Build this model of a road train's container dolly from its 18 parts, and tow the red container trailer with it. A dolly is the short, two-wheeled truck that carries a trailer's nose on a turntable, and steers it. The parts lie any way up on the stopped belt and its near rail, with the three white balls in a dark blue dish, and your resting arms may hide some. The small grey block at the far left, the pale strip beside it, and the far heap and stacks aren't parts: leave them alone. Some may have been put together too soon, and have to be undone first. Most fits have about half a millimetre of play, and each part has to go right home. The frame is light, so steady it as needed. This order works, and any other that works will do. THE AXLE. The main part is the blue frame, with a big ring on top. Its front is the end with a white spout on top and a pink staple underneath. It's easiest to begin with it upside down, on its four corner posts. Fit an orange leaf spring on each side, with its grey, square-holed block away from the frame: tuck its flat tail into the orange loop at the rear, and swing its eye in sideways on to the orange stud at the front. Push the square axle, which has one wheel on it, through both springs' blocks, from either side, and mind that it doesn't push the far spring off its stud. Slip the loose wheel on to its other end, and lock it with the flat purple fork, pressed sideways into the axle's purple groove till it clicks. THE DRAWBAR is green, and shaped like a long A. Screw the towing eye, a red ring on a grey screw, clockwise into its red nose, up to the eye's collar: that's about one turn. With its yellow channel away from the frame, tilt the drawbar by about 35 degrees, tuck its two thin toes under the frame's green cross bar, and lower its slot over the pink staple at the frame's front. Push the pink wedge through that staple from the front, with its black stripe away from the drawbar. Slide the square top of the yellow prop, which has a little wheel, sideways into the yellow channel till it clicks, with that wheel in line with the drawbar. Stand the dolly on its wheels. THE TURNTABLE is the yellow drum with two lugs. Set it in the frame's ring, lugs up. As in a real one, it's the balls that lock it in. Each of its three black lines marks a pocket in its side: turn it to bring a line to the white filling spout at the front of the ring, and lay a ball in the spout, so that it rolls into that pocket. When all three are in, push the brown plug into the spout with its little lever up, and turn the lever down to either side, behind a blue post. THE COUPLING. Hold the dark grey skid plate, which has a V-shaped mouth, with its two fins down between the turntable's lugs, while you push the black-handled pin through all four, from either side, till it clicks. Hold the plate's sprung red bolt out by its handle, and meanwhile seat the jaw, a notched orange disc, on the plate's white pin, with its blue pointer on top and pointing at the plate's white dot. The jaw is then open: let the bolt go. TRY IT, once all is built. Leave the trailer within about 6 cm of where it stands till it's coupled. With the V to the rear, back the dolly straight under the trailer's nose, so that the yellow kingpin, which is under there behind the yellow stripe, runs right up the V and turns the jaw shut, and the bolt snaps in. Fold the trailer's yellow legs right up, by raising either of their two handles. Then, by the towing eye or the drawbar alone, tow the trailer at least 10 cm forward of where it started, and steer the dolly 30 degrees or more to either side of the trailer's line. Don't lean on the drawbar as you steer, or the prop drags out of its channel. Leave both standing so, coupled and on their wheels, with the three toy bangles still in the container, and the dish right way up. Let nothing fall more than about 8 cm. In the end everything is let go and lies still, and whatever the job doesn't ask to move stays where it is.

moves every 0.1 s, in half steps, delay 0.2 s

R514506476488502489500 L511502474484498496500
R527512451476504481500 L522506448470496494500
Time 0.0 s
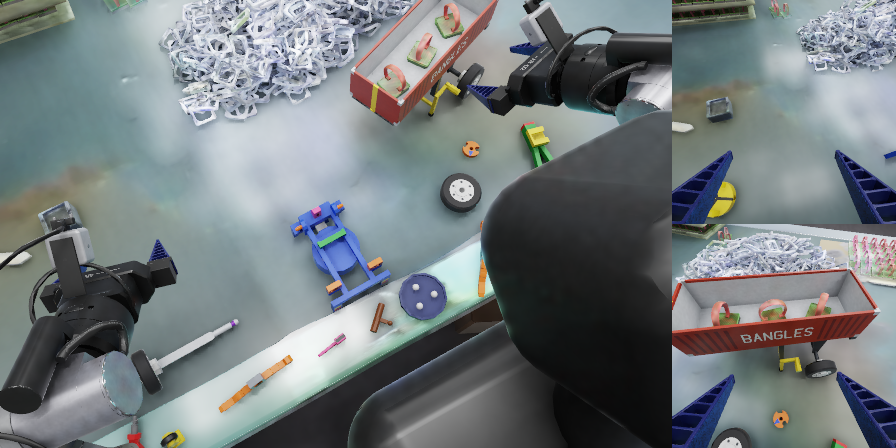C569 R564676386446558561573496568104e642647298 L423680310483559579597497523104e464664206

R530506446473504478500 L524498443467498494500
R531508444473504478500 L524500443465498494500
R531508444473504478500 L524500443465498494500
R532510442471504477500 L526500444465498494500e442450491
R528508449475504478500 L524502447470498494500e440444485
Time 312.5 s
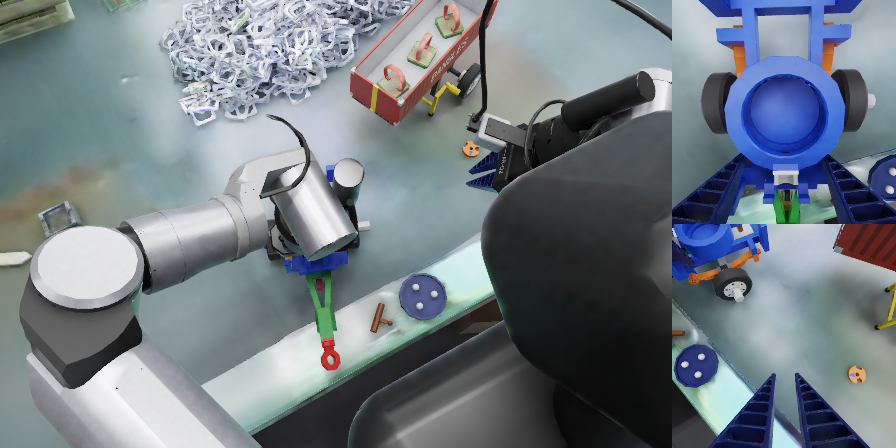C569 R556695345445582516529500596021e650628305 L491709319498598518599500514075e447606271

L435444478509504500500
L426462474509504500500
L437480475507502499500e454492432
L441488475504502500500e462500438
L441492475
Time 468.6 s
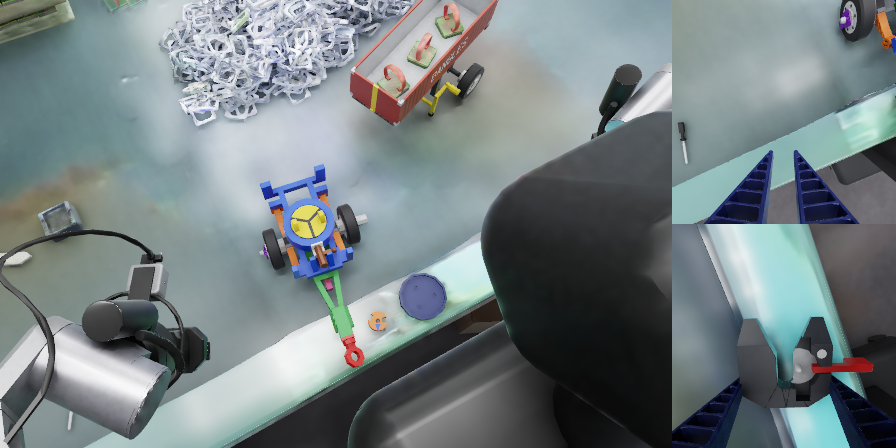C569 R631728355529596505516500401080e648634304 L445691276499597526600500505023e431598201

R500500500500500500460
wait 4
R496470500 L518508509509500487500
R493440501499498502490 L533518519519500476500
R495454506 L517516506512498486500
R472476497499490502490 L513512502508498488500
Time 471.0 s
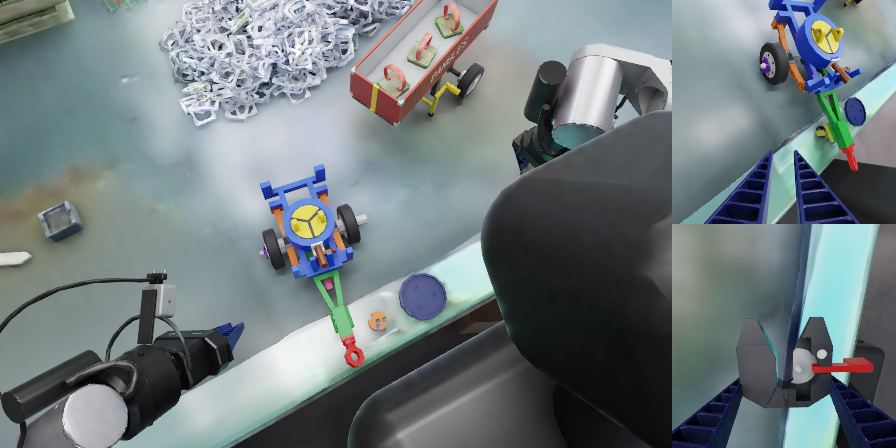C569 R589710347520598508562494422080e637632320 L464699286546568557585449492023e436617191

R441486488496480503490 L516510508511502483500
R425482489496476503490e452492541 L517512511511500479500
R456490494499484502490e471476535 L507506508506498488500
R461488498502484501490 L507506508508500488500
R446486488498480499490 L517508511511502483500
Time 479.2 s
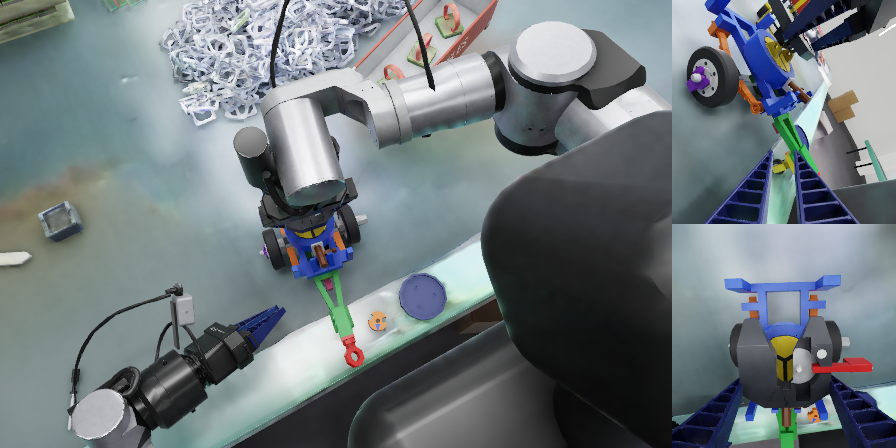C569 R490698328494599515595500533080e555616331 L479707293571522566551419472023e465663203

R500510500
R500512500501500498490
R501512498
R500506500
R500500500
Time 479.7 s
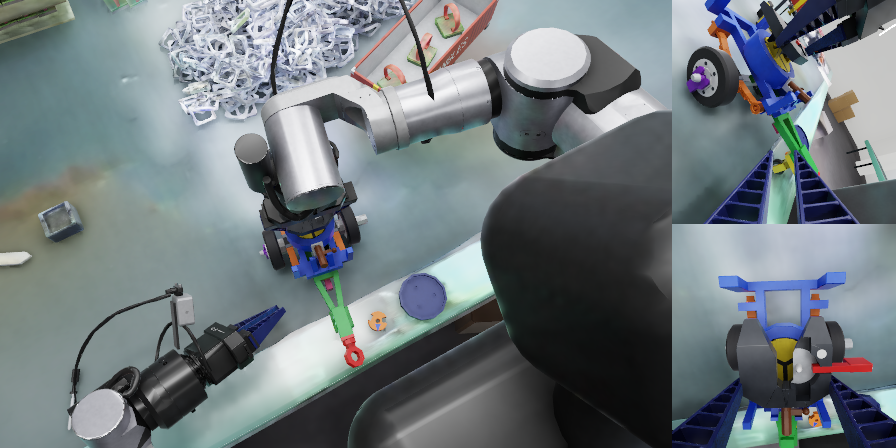C569 R490700328495599516595500532080e554617331 L479707293571522566551419472023e465663203

hold
hold
hold
hold
R500500500500500500514
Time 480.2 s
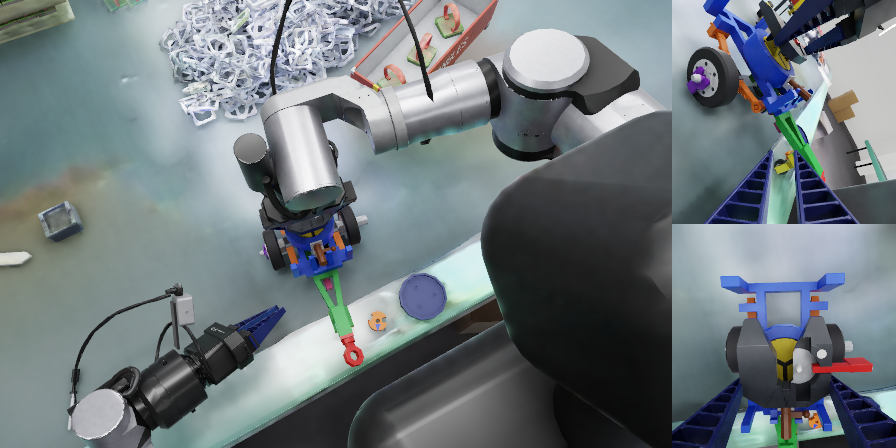C569 R490701328495599516595500532080e554617330 L479707293571522566551419472023e465663203

R500500500500500500512
R500500500500500500510
hold
hold
hold
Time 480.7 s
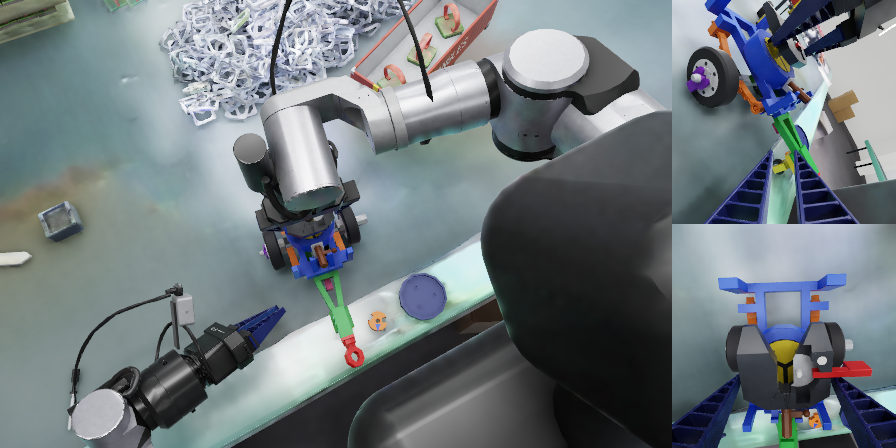C569 R490701328495599515595500532091e554617330 L479707293571522566551419472023e464662202

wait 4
R501486498 L473500486497498510500
R502474496 L446500473494496517500
R498466495 L431500467492496521500
R499478497 L461500480494498512500
R499478497 L461500480494498512500
R500472496 L447502471491498518500
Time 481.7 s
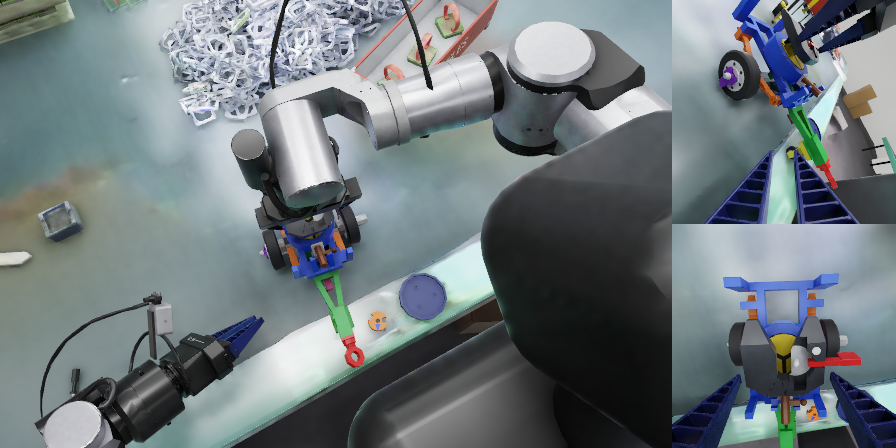C569 R490696327495599516595499533091e555615331 L468706289567533567561424476023e460659198

R498464495 L431502467490496524500
R522480505502490505500 L434500467490496524500
R545496514504480509500 L434500467488496523500
R554506512503478508500 L439500469489496521500e488480485
R555506507503476508500 L439500469489496521500e487480487
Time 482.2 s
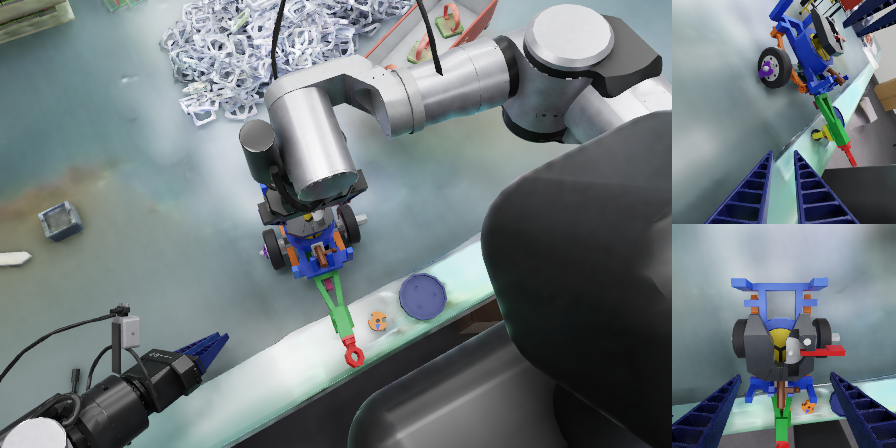C569 R495691329491598517592502538091e561612335 L453707281557551565575435485023e455652193

R557506511503476508500 L436498467488498523500
R554506509503480508500 L440498472489498521500
R554506509504478509500 L442500473487498521500
R558506509504476509500 L438502467486498522500
R553506507504480506500 L443498471489498521500
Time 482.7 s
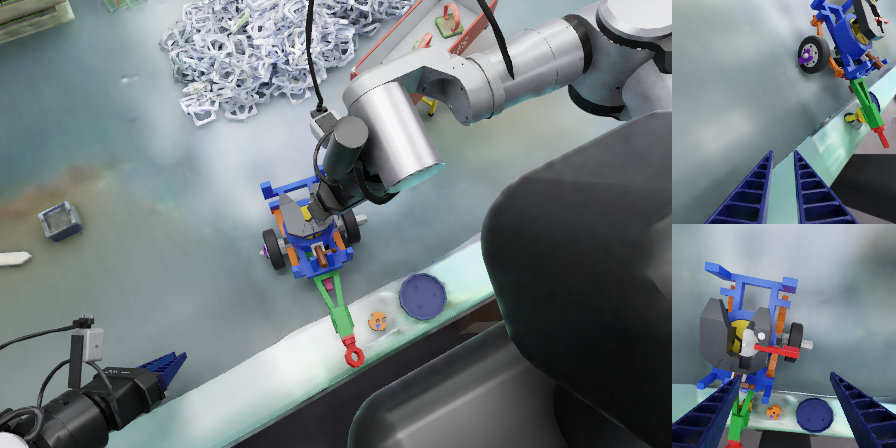C569 R508692332480596517582507557091e581612342 L437707274544567560586450493023e451646190

R552506508505480507500e578508501 L443500471487496521500
R555506510506476510500e589506498 L438500468486498522500
R554506509504480509500 L443498471487498521500
R550504507505482507500 L443498471487498521500
R552504508507480508500 L438500468486498520500
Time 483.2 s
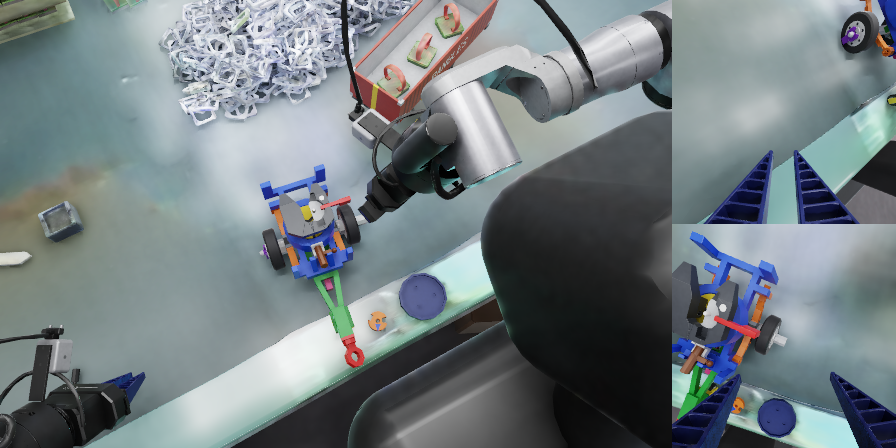C569 R522693336470594518569509572091e602611342 L421707266528581552594467500023e447639188

R555506507507480508500 L438498468486498520500
R555506507505480507500 L436500467487498521500
R554506509507480508500 L436500467487500521500
R554506512507482508500 L433500464486498520500
R557506507508482506500 L433498468486498518500
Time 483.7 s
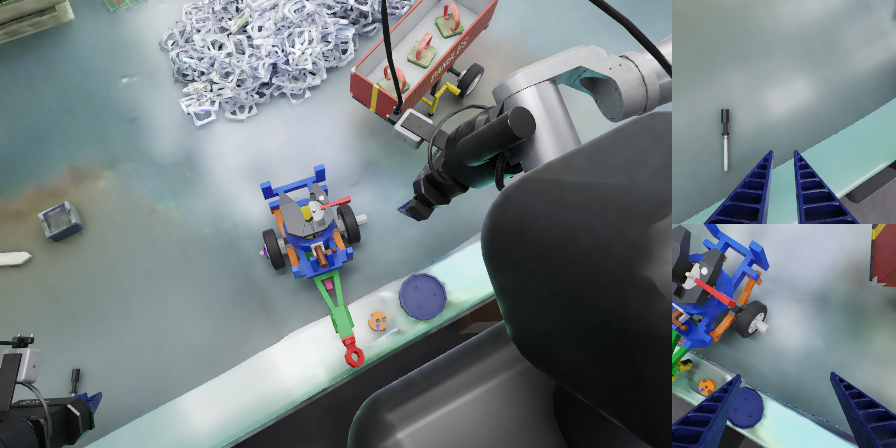C569 R535694340459589518553508584091e621606337 L405707258512590542599485504023e444633188

R554504509510482507500 L437498470487498516500
R546506506506484505500 L446500475490500515500
R536506505504490504500 L459500479493500510500
R531504505504492504500 L479500489496500504500
R529504504504490504500 L493500496
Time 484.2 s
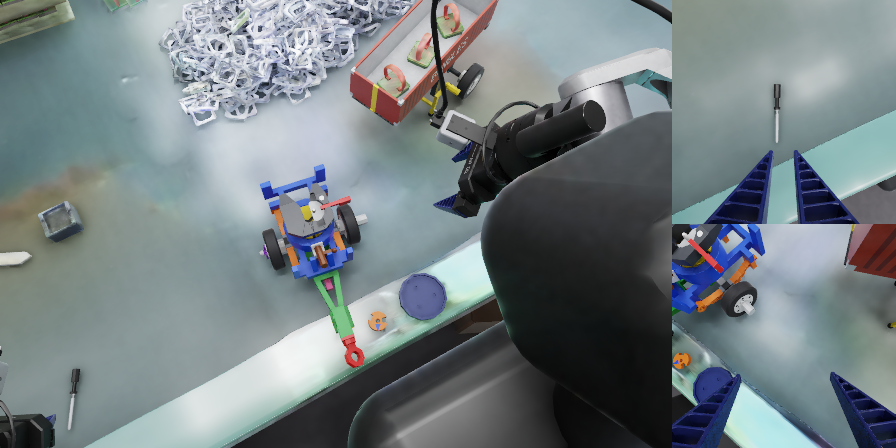C569 R547694343451585518539504592091e636599329 L391707251499594533600499505023e441630189

R527504505503492504500
R524504505504494502500
R519502503504496502500
R515502501502496501500
R513502500502496501500
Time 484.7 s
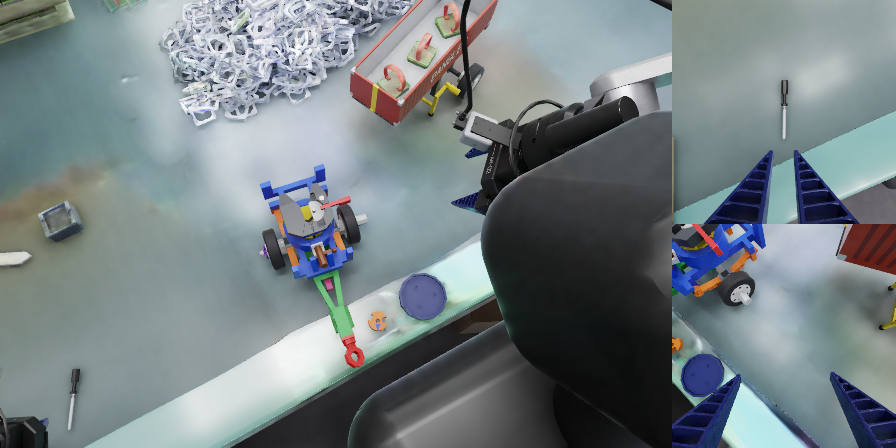C569 R553695344447583517533501595091e641595325 L390707251498595532600500505023e440629190

R514502503502496501500
R514502503502496501500
R512502504
R506502501
hold
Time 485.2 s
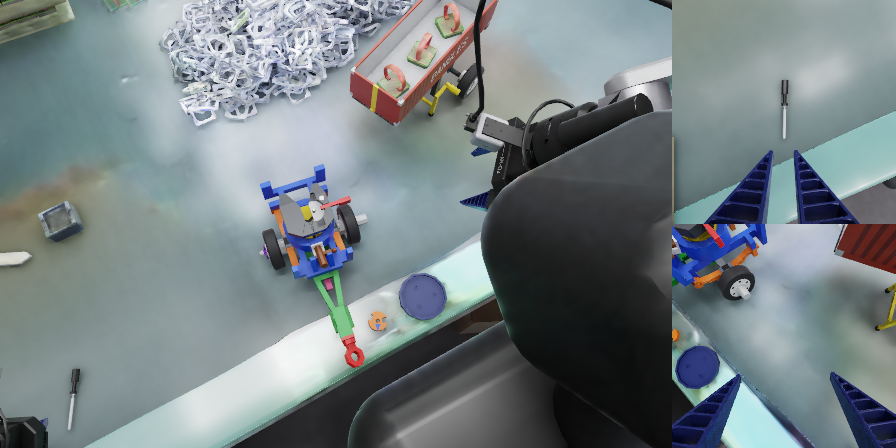C569 R556695344446582517529500596091e642594323 L390707251498595532600500505023e440629190

hold
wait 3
L500518522489500499518
L499536547476502499518
L499522542485504499509
L499520538485502499500
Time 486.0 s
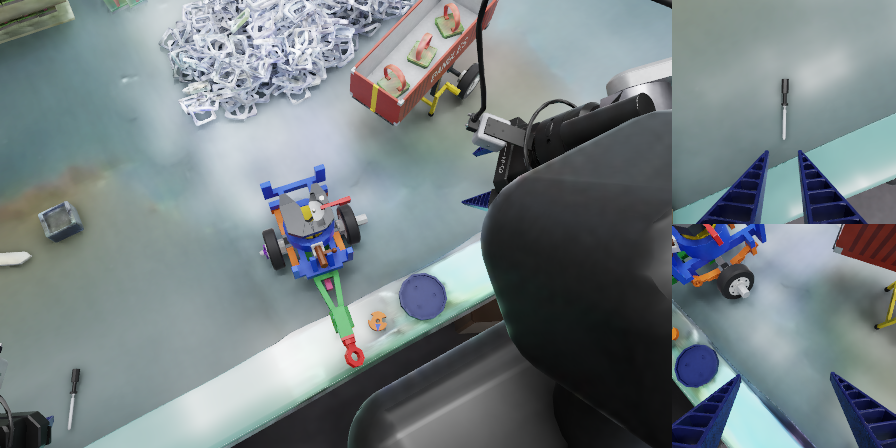C569 R556695344446582517529500596091e642593322 L390711255499597523600500505040e438630196

L499528533480500499500
L502526544486504497500
L500514522492502498500
L500512518492500498500
L499514520489500499500
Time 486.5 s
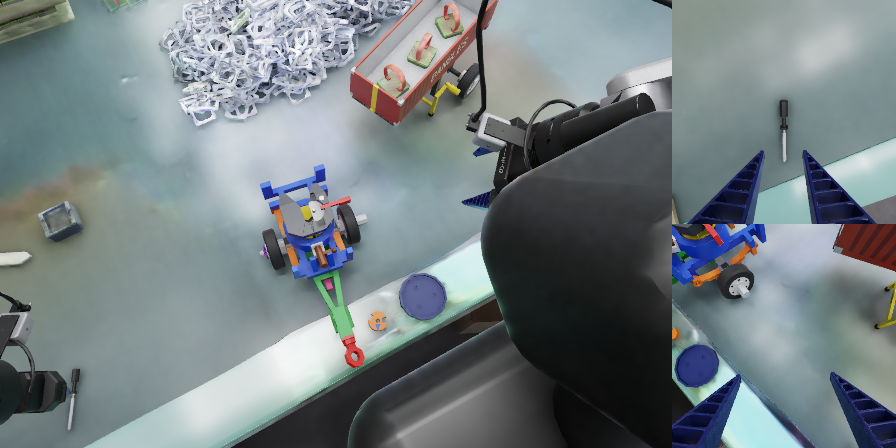C569 R556695344446582517529500596091e642593322 L390716262500599511600500503040e434633212

L502512523492500498500
L500510518494500499500
L500508513
L503508513496500498500
L499508511494500499500
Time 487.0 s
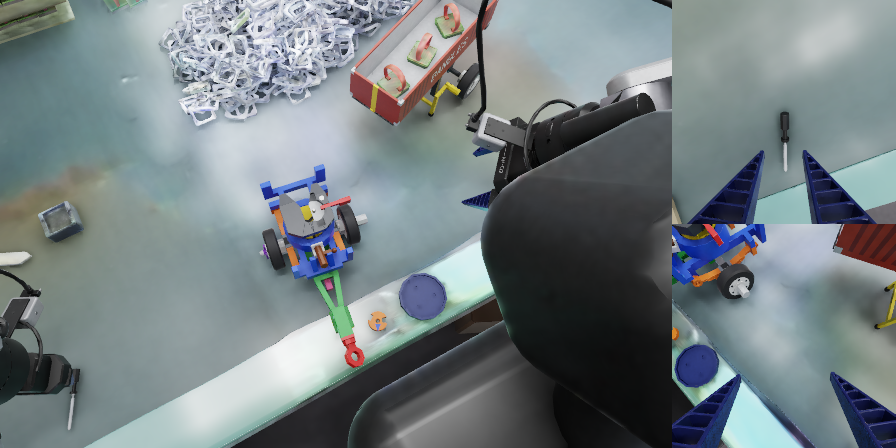C569 R556695344446582517529500596091e642593322 L389719266500600504600500503040e434634221

L501508512
L503506513496502498500
L501504507
L502500505
hold
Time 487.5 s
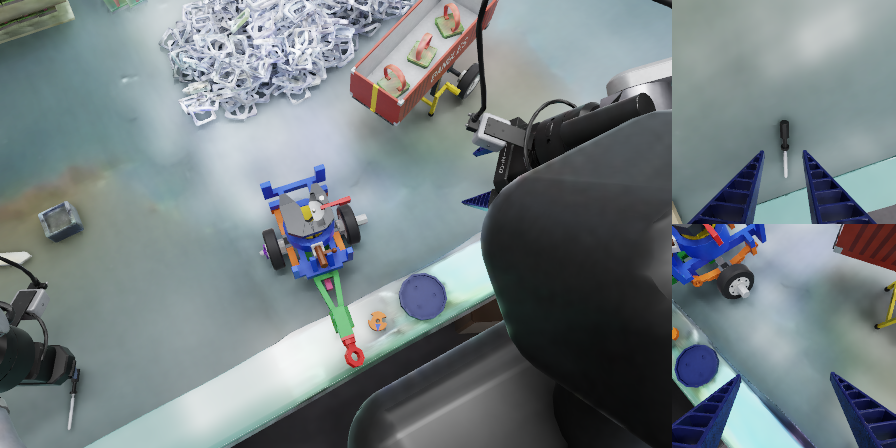C569 R556695344446582517529500596091e642593322 L389720269501600501600499502040e434635227

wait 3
L502518501499498502500
L501534498500498504500
L504532497
L501526494
L501522498502498501500
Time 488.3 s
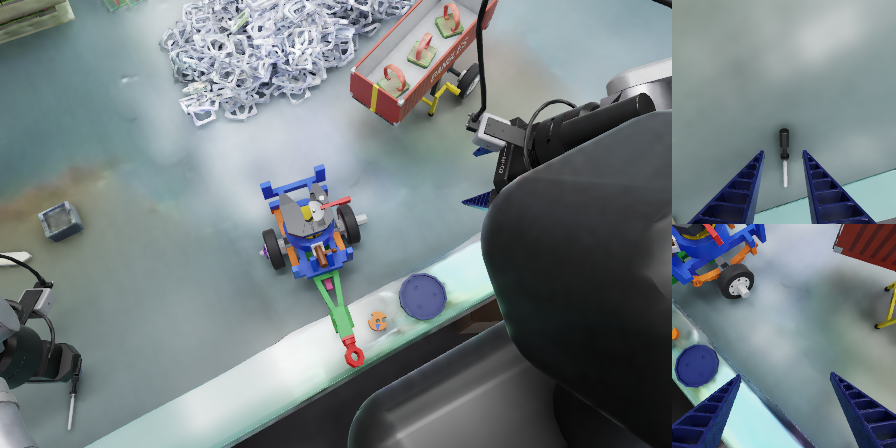C569 R556695344446582517529500596091e642593322 L389725268499600500600501502040e435637228

L501520498
L501516498
L500514500
L497512501
L499512502
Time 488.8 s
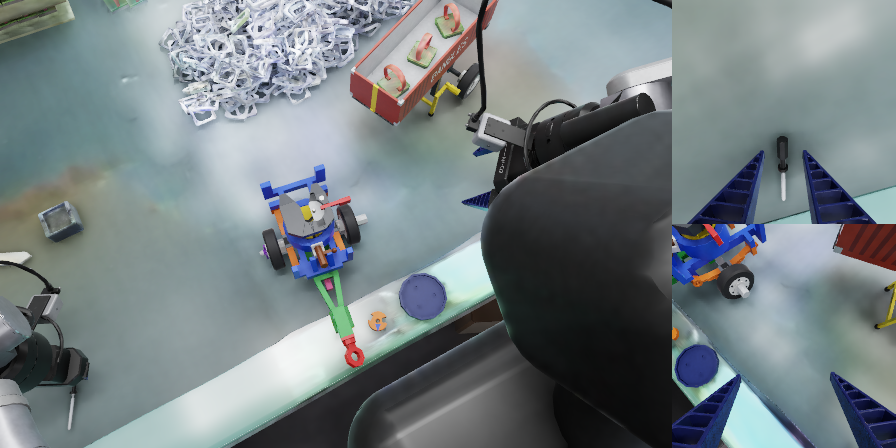C569 R556695344446582517529500596091e642593322 L389730268498600501600502503040e436638228

L500512500
L500510500
L500504500
L501504498
L501504498
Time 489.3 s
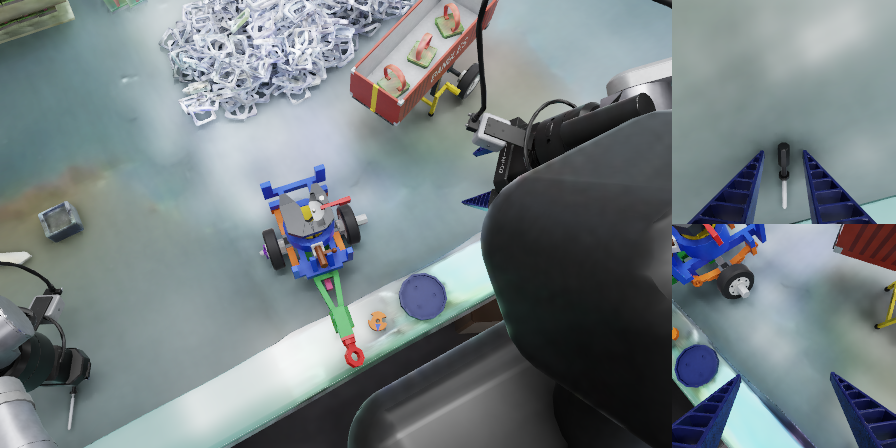C569 R556695344446582517529500596091e642593322 L389731268498600501600502503040e436639230

L501504498
L501504498
L501504498
L501504498
L501504498
L501504498
L501504498
L501504498
L501502498
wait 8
L501502498499500502460
L501502498499500502460
L501502498500500500475
L501502498500500500491
L499502497500500500491
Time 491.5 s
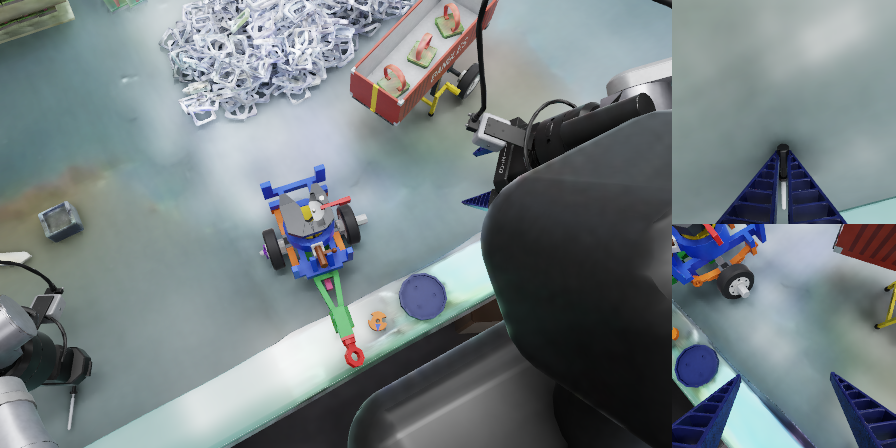C569 R556695344446582517529500596091e642593322 L389731269498600501600502503010e437639230

L499502497500500500491
hold
hold
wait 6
R473500495489504508460 L504472500498496499491
R444498492479508514460 L508442502498494499491
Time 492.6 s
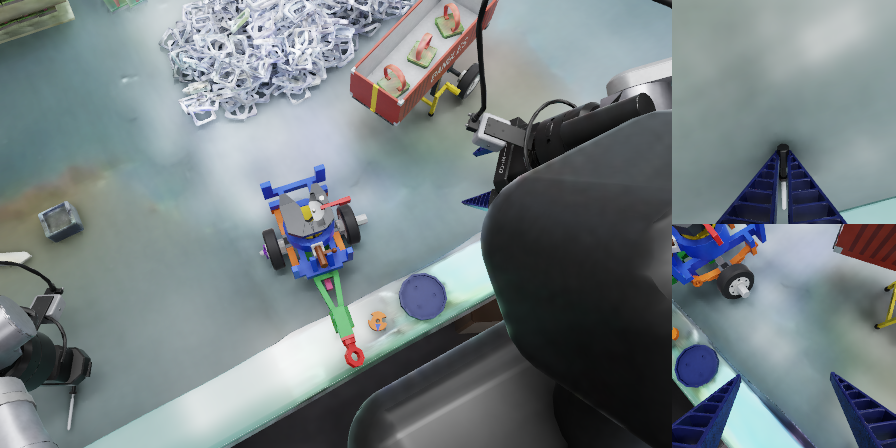C569 R556695344446582517529500596091e642594323 L389731269498600501600502503010e436639229

R454496497486506511460 L502452510
R453496499484506510462 L520472522503484499491
R437496493476508512474 L543474531501466498491
R425494493472508515489 L549472541501464498491
R428496495473508513500 L549478541501466498491
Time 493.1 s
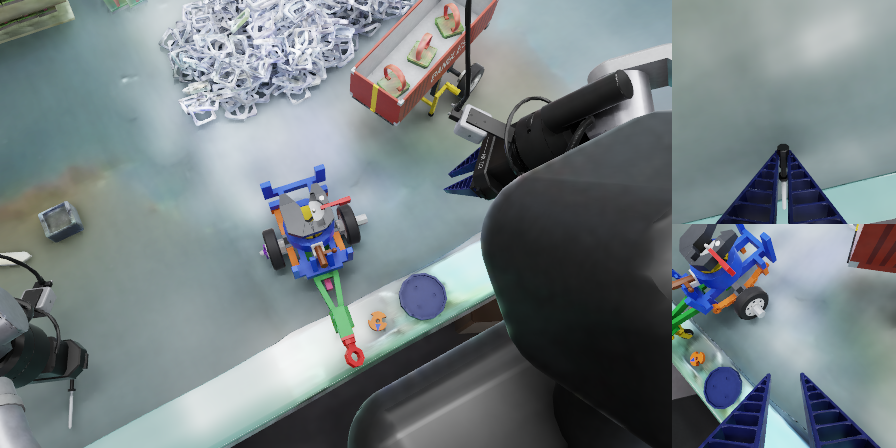C569 R543695342438578505535522591022e638598327 L394722271499600500598501519010e435637226

R459498502456540507500 L551482541503466499491
R485496503436570501500 L550480543502464501491
R497498505431578499500 L552482540500464500491
R498500504431578499500e508514493 L551480541501466498491
R499500502431578499500e510514494 L550478543503466499491e500498513
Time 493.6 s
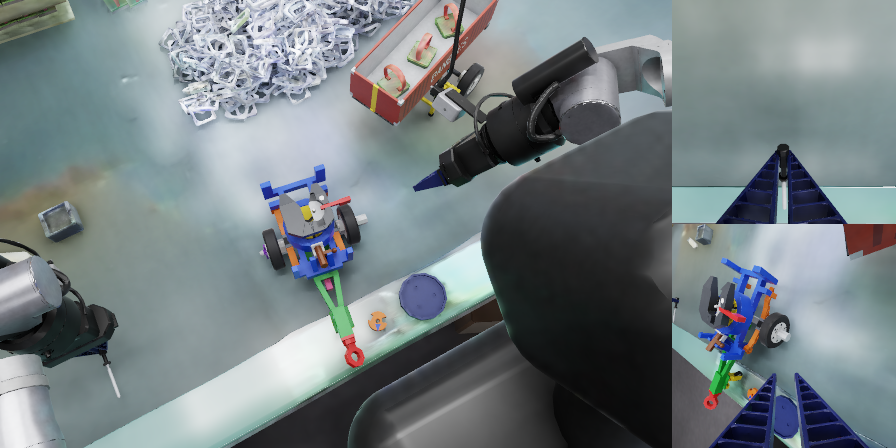C569 R534694340434575498565559547020e633603331 L407717280500600499585501552010e436639227

R500500500431578499500 L548480542503464499491e497494514
R499498502431576499500 L549480541500466500491
R502500501429576498500 L551480541498464499491
R501502503430578496500 L553480542501464498491
R499502502432578497500 L549480541501464498491e499492520
